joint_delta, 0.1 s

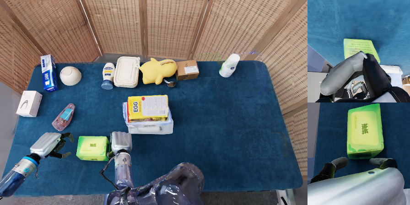R joints 122 -110 20 -78 40 70 -20, 331 170 94, -15 62 -77, 98 -2 -21, 43, tips 1 91 123, -5 128 145, -20 74 102, -28 70 78, -43 71 65. L joints 11 -81 -62 -86 8 -17 95, 335 353 88, -6 -69 -72, 100 -2 -7, 43, tips 3 89 124, 19 131 143, 28 80 100, 37 74 77, 49 74 66. Camera 229 -12 854, 39 -1 -92, 0 -100 1

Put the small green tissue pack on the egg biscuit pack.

R494450485553479481508499 L489451504549513484526499t500500500i500500500
